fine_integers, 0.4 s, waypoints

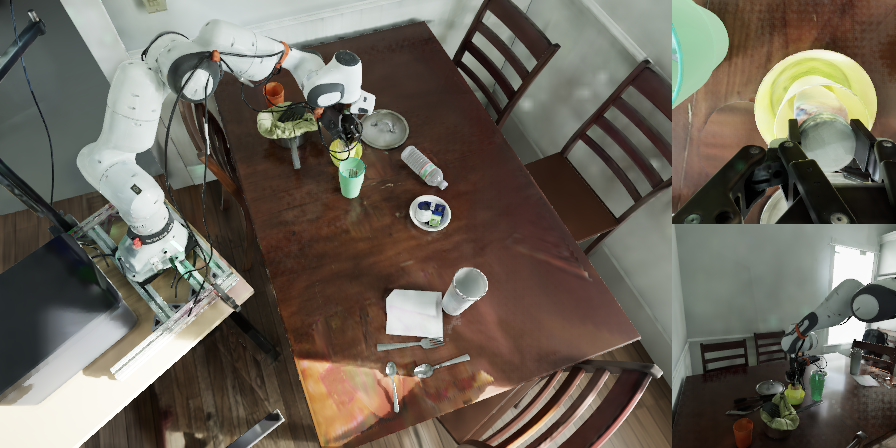R 651 -156 114, -1 -2 -100, 19 98 -2, 41. Camera -47 -800 1296, 33 32 -89, 71 -71 1
65070,-15632,11396,-2922,-31162,363,4148

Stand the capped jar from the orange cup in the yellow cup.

65399,-15614,10627,-2793,-31313,-25,141
